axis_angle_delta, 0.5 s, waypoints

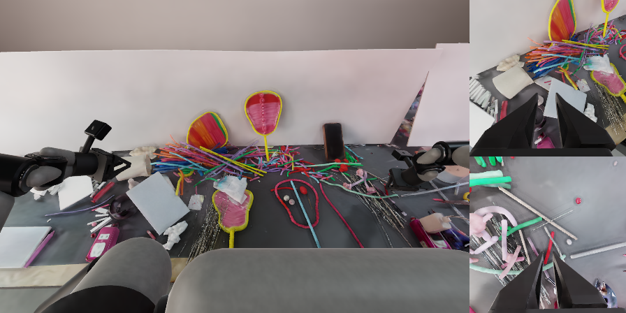R 450 -526 33, 25 -3 -97, -14 -99 0, 16. L 420 394 204, 65 -31 -69, -42 -91 1, 30. Base. Camera 66 61 592, 70 0 -71, 0 -100 0

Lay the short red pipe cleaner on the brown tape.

right position: 0.3 0.0 -2.0; rotation: 0.02 -1.00 0.05 0.1; gripper: 1.7
left position: 0.0 0.0 0.0; gripper: 2.9
base: 0.0 0.0 0.0
